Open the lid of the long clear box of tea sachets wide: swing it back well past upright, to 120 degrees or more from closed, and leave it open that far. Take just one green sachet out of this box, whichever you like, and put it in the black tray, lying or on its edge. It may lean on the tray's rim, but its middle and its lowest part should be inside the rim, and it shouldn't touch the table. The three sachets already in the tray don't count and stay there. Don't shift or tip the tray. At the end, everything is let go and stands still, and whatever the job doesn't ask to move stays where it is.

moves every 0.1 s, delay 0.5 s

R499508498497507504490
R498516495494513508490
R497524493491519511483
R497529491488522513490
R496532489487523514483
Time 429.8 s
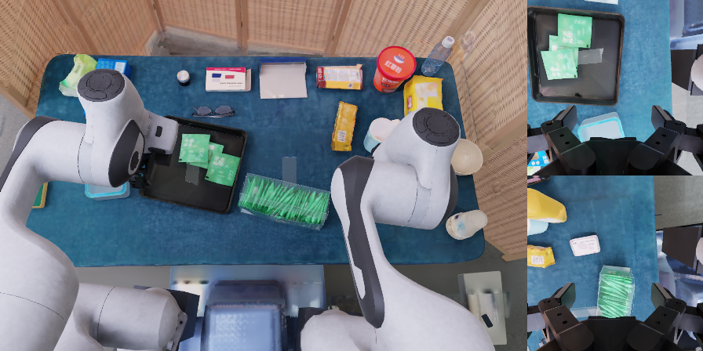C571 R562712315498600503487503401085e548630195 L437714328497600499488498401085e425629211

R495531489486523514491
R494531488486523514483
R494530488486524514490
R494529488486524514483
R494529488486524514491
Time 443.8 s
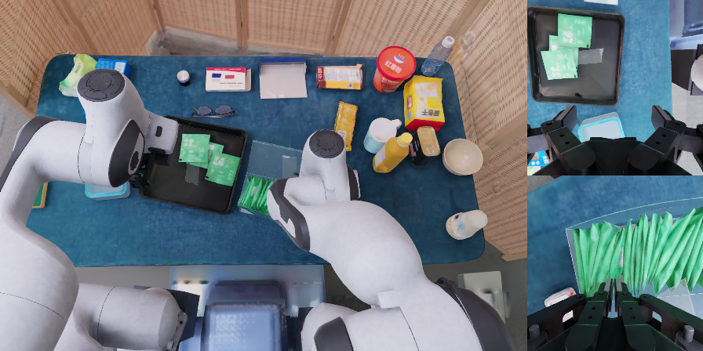C571 R536760326505600500407505536013e542622238 L437714328497600499488498401085e425629211

R497499501499499502508
R497498501
R497498501
R498499501
hold
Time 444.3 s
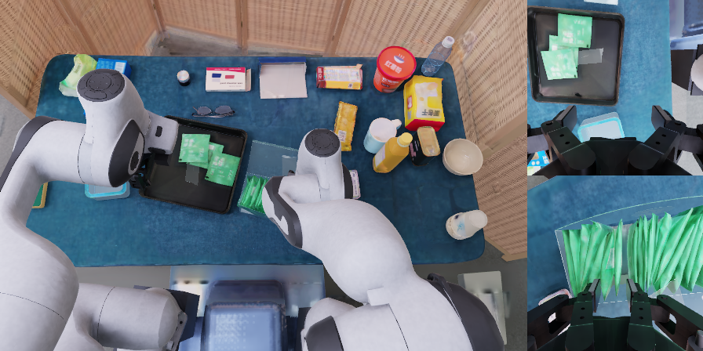C571 R535761327505600499407505537038e540623238 L437714328497600499488498401085e425629211

hold
hold
hold
R500499499
R500498499
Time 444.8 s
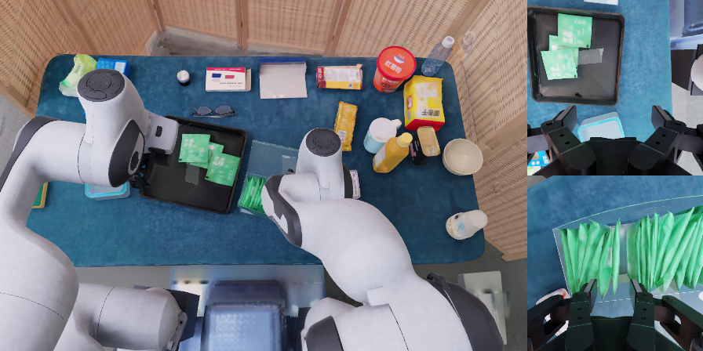C571 R534760327504600500407504536038e540623239 L437714328497600499488498401085e425629211

R500497500
R501496500
R501496500500500500479e490501493
R501496500501500500479e490501493
R503496500501500499483
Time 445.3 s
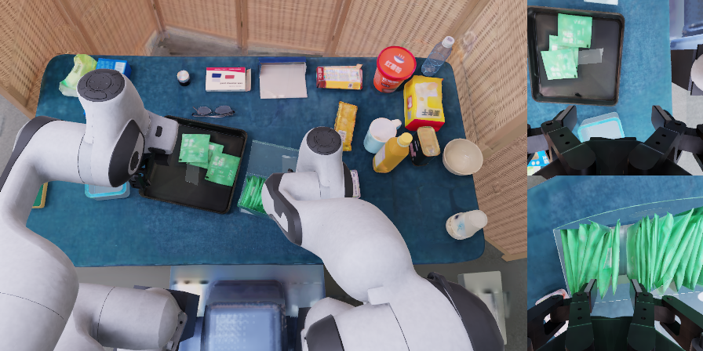C571 R534760327503600499407504536038e540623239 L437714328497600499488498401085e425629211

R504496499501500498492
R504497498
R504497498
R504497498
R503498498
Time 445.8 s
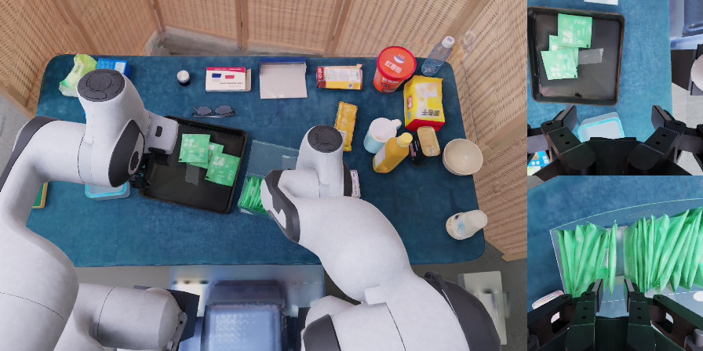C571 R533760328502600498407502536017e539623239 L437714328497600499488498401085e425629211

R503499498
R502501498
R502502497
R501502498
R500502499
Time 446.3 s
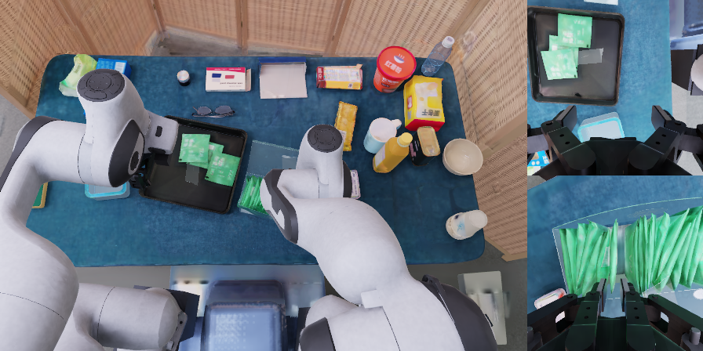C571 R534759328503600499407503536017e538623238 L437714328497600499488498401085e425629211

hold
hold
hold
R499503501
R498506501
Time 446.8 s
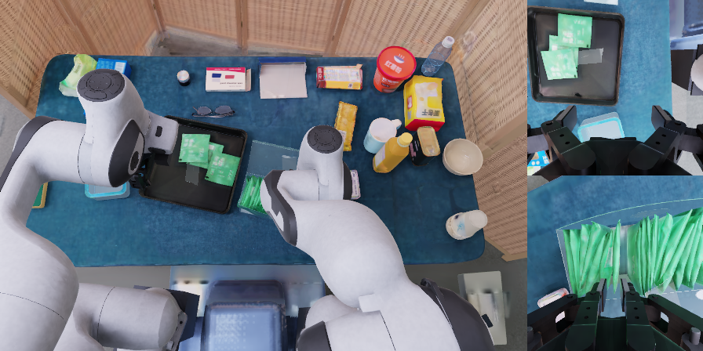C571 R534759327503600498407504536017e537623237 L437714328497600499488498401085e425629211

R498509502
R499512502
R499512503e501501514
R499512504e501501514
R499509504
R498506505
R497504505
R496503505
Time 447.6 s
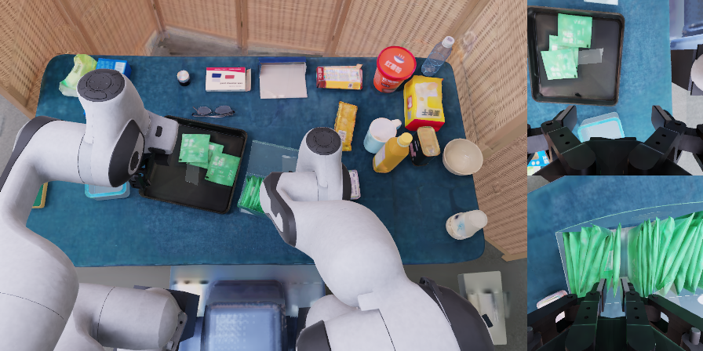C571 R534761326504600498406505535017e537623238 L437714328497600499488498401085e425629211

R496503505501501502483
R496503505501501502483
R497503504501501502486
R497503502500501502495
R497502502500501501495
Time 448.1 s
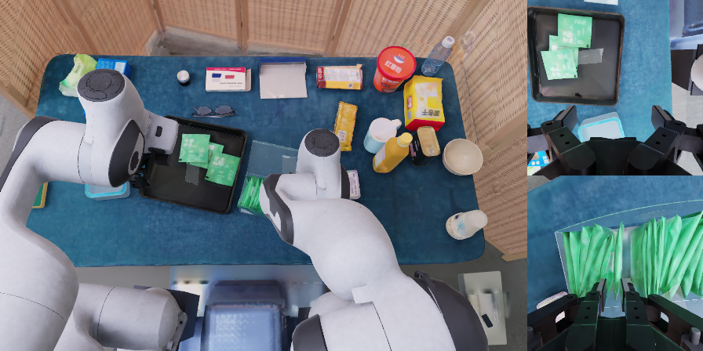C571 R535762326505600498407506535017e536623239 L437714328497600499488498401085e425629211

R497502502500501501495
R497502502
R497502501
R497502501
R497502501
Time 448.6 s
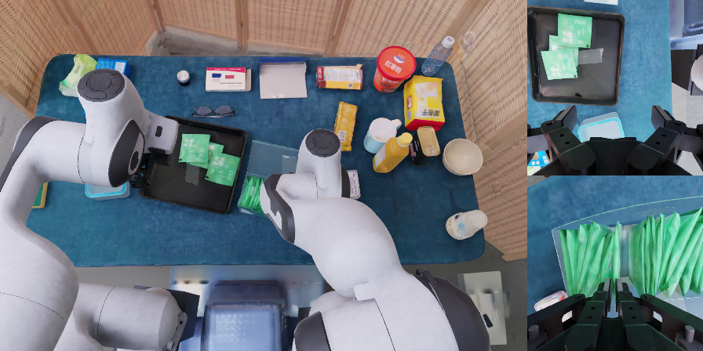C571 R535763327504600499407504536005e536623240 L437714328497600499488498401085e425629211

R497497500
R497492498
R498478498
R498465497
R500453496e463509447
R501445496500497498495e460512441
R502441495500497497495
R502440494500497497495
R501441493500497498495
R499442492500497499495
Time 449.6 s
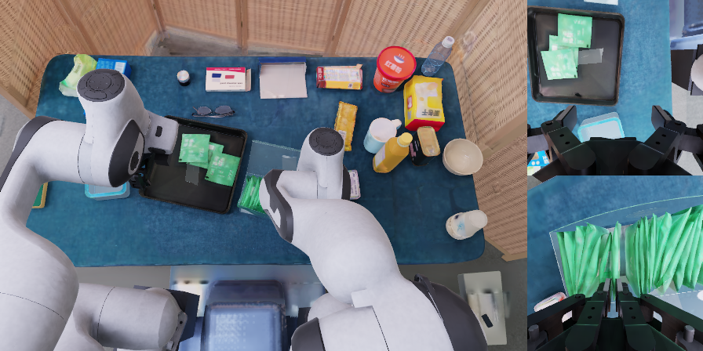C571 R534759327501600498408502539005e534624235 L437714328497600499488498401085e425629211

R498456492500497500495e481514465
R497470492499497500495e485511475
R497482492499497500495
R498488492498497500495
R498490493498497500495
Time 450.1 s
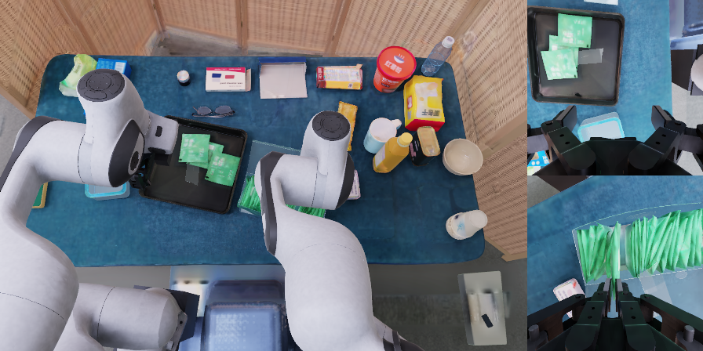C571 R535741328503600499408503538005e525627222 L437714328497600499488498401085e425629211

R498491493
R499491495
R500492497
R500495498
R500498499
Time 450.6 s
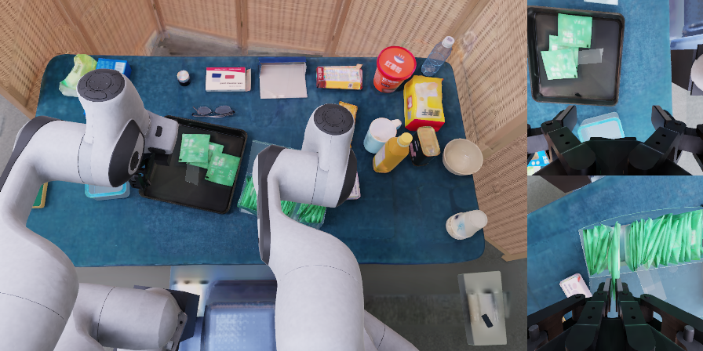C571 R534736327503600499407503537005e522629216 L437714328497600499488498401085e425629211

hold
hold
hold
hold
hold
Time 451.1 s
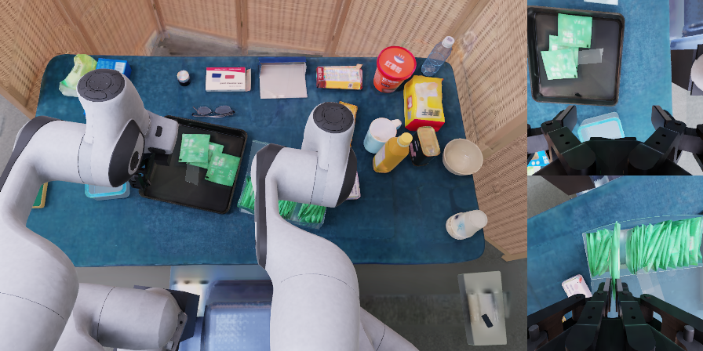C571 R534733326504600499407504535005e521630214 L437714328497600499488498401085e425629211

hold
hold
hold
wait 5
R486497505501500501495
R471494508
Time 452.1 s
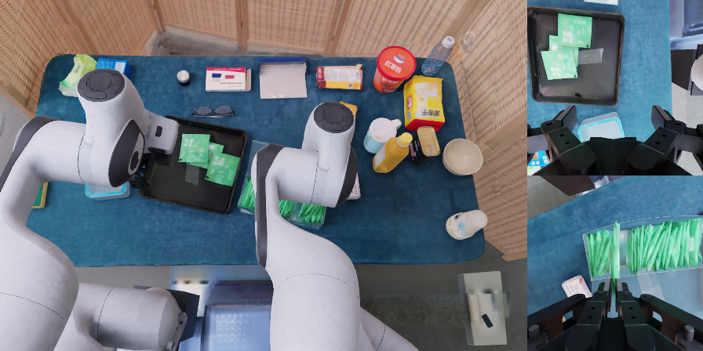C571 R534734325503600498407504536005e521630214 L437714328497600499488498401085e425629211

R464492510502500502495
R455494512502500506495
R452496513503501510495e500499505
R450498514504501513495e502498507
R465500512503501510495
R466502513504499510495
R463505515505498511495
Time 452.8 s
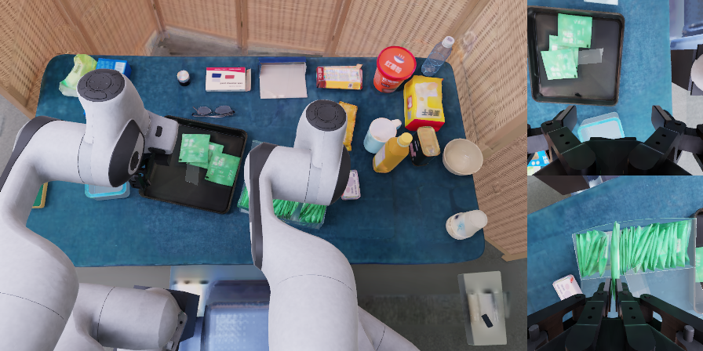C571 R526732327500600500406500533005e522630214 L437714328497600499488498401085e425629211

R455507517506497513495
R465507514504498510495
R464508514504498510495
R461510516505497512495
R455512518506497514495
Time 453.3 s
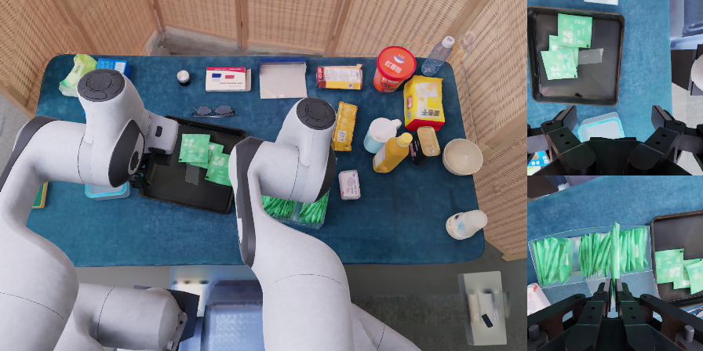C571 R510731330485599503407485534005e523629216 L437714328497600499488498401085e425629211

R465510514505498510496
R464513514504498510496
R462514516505498512496
R456516518506497514496
R465514514505497511496
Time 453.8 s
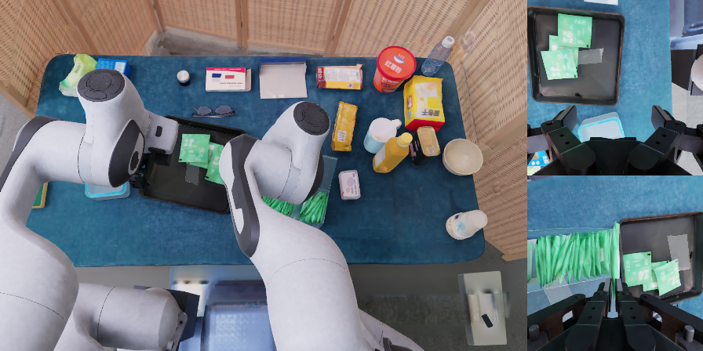C571 R496733334470595508410469531005e527626222 L437714328497600499488498401085e425629211

R464516514504497511496
R462518516505498512496
R456521518506498514496
R465517514504498511496
R464520514504498512496
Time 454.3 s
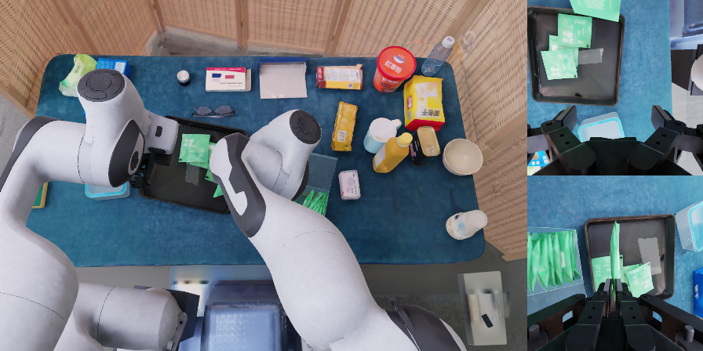C571 R483738337456589511415455527005e533624232 L437714328497600499488498401085e425629211

R463521516505498513496
R458525518506498515496
R466520515504498512496
R466524515504498512496
R465526517505498513496
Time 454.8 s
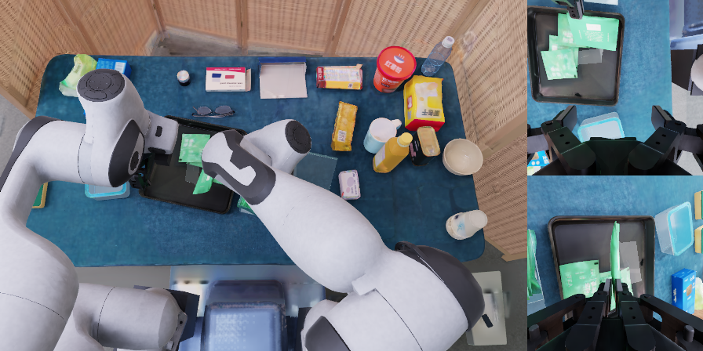C571 R471744340444582514421443523005e541625249 L437714328497600499488498401085e425629211

R465525516505498512496
R465528515504499509496
R469527515503500506496
R473525515502500503496
R480518513
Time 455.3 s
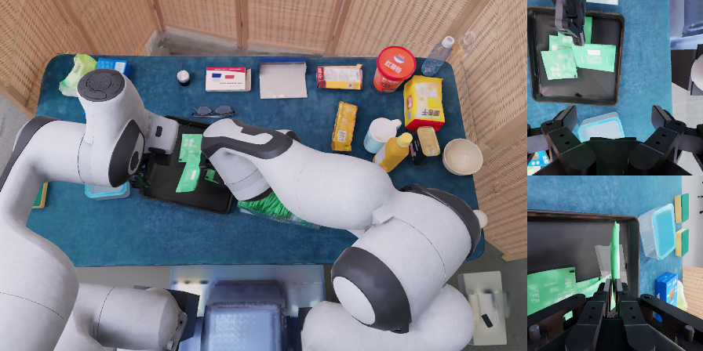C571 R460752343432571516431430518005e549632270 L437714328497600499488498401085e425629211

R484515512
R488512511
R490510510503501498496
R491509509502501498496
R493506508
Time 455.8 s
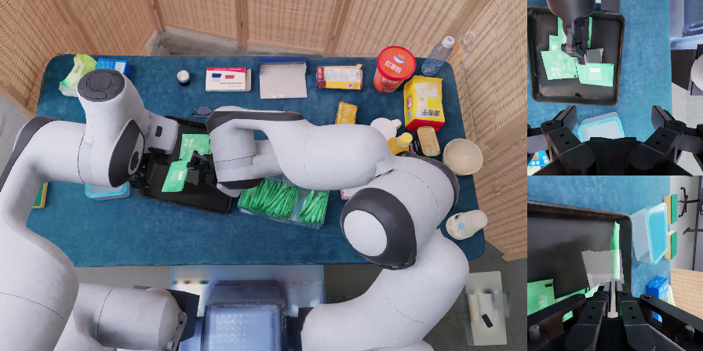C571 R450762346425564516438423516005e553643287 L437714328497600499488498401085e425629211

R494506507
R495507507
R496508507
R496507507
R496504507
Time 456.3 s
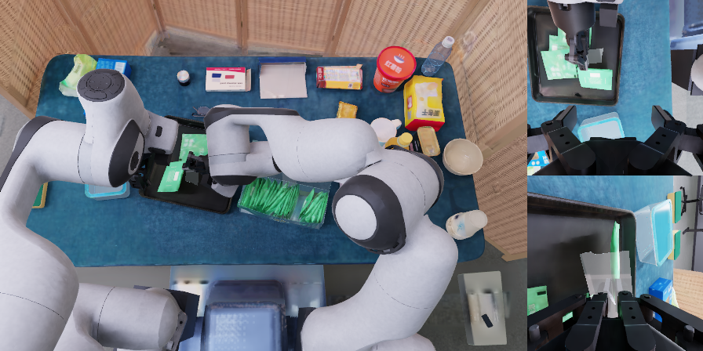C571 R447766347425564516438423516005e551648293 L437714328497600499488498401085e425629211

R497501506
R497499506
R498498506
R498498505
R498499503
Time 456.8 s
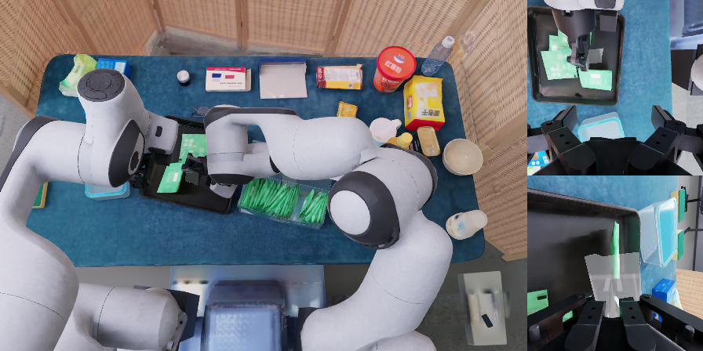C571 R446769347425564516438423517005e550650294 L437714328497600499488498401085e425629211

hold
hold
hold
hold
hold
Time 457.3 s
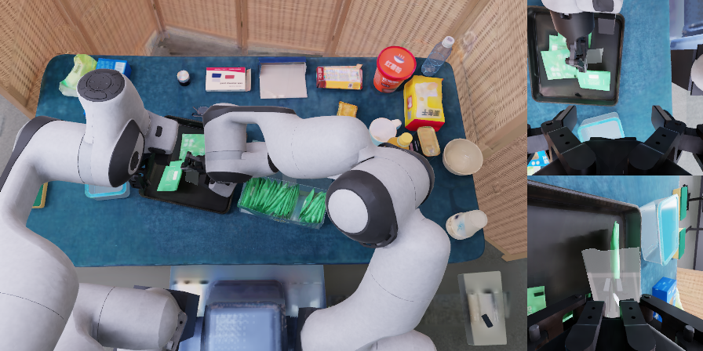C571 R446769349426565517437424515005e549651295 L437714328497600499488498401085e425629211

hold
R500499500500500501519
R500499500500500501519
R501499500500500500518
R501499500500500500509
hold
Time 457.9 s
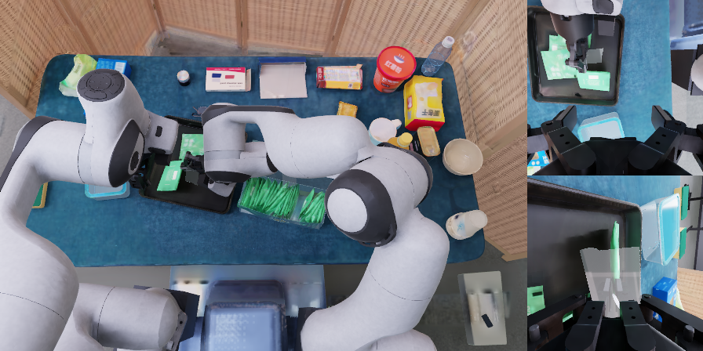C571 R445769349426565517437424515005e549651295 L437714328497600499488498401085e425629211

hold
hold
hold
hold
hold
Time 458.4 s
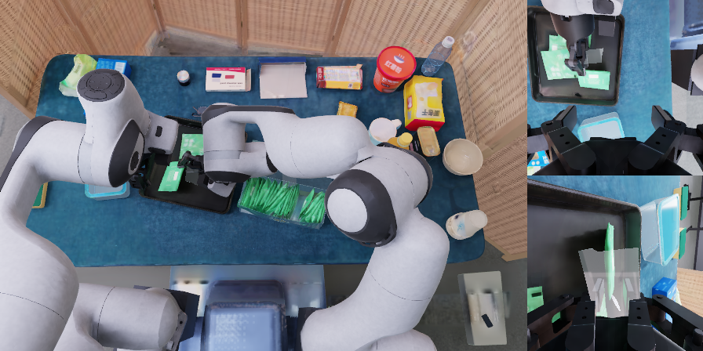C571 R445769349426565517437424515024e549651295 L437714328497600499488498401085e425629211

hold
R506495497
R512491496
R517486495
R521483493
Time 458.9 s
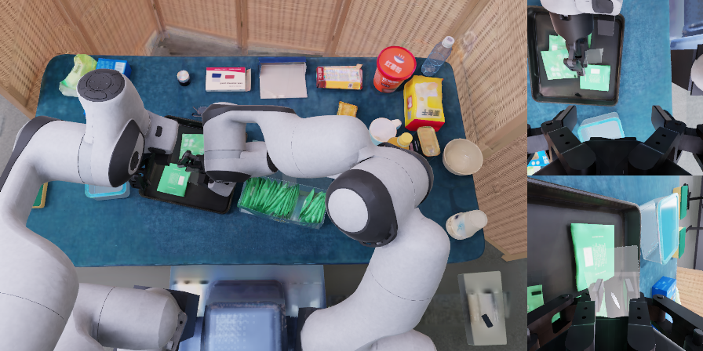C571 R445769349426565517437424515024e550651295 L437714328497600499488498401085e425629211

R522471490
R521461488
R519449486
R518442484
R518440482
R520442480498499498500
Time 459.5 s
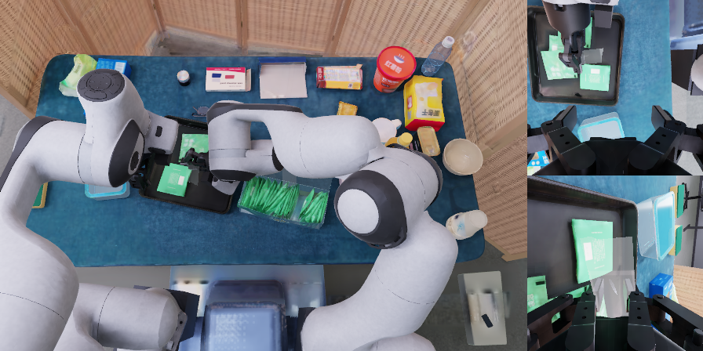C571 R449764350425564519438423515024e553647291 L437714328497600499488498401085e425629211

R519463480497499496500
R518484480497499495500
R514501481496499495500
R510507483496499496500
R507508487495499498500
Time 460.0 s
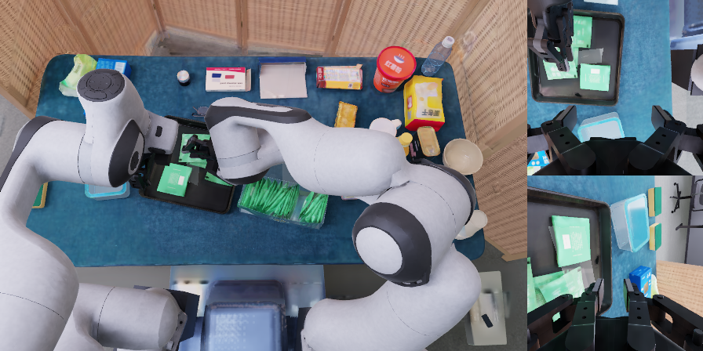C571 R453740351423560520441420513024e554634275 L437714328497600499488498401085e425629211

R505506489496499499500
R504504492496499499500
R503502495
R501500498
hold
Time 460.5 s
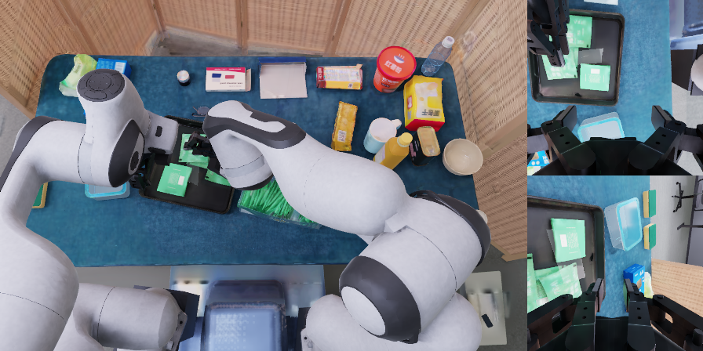C571 R456737348425563520438423513024e550627263 L437714328497600499488498401085e425629211

hold
hold
hold
hold
hold
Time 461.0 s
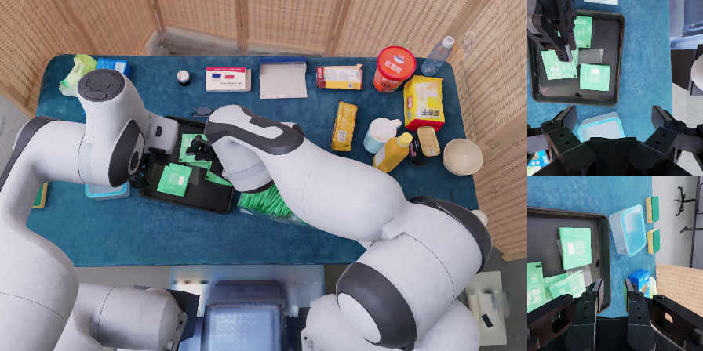C571 R457738346426565517437424515024e549627261 L437714328497600499488498401085e425629211

hold
hold
hold
hold
hold
hold
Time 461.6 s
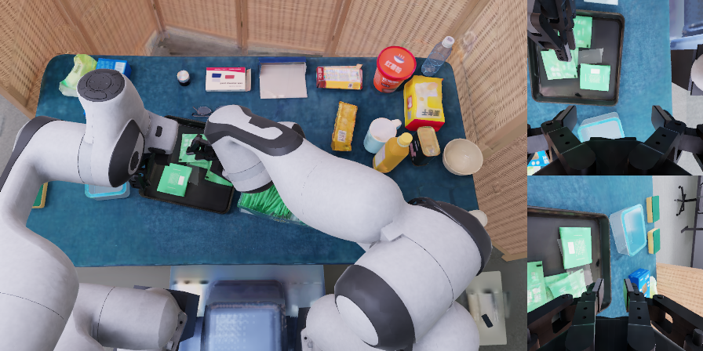C571 R457738346426565517437424515024e548627261 L437714328497600499488498401085e425629211

hold
hold
hold
hold
hold
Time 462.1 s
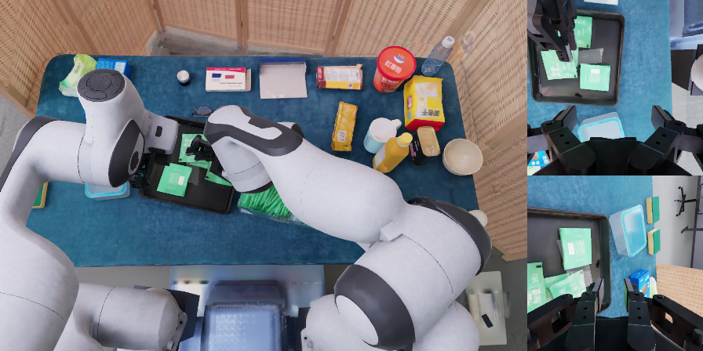C571 R457738346426565517437424515024e548627261 L437714328497600499488498401085e425629211

done
